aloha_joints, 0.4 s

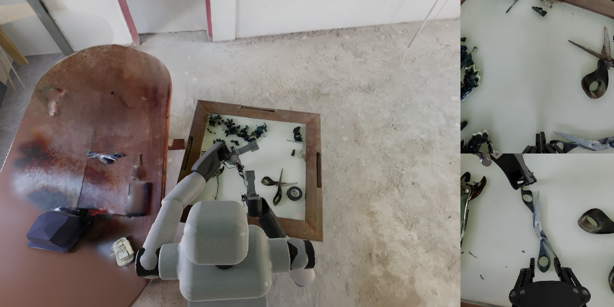R joints -10 17 -25 -120 67 57 -68, 350 -133 21, 47 0 -88, -1 -100 0, 35. L joints -54 -4 60 -43 0 44 -49, 522 -109 15, 12 -40 -91, -96 -29 0, 0. Camera -99 -10 1314, 48 -2 -88, -5 -100 0
[-0.936, -0.075, 1.047, -0.748, -0.001, 0.764, -0.856, 0.00, -0.172, 0.296, -0.442, -2.086, 1.168, 0.991, -1.187, 0.49]

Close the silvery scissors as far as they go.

[-0.948, -0.067, 1.094, -0.744, -0.067, 0.760, -0.826, 0.00, -0.153, 0.327, -0.472, -2.072, 1.202, 0.954, -1.206, 0.00]
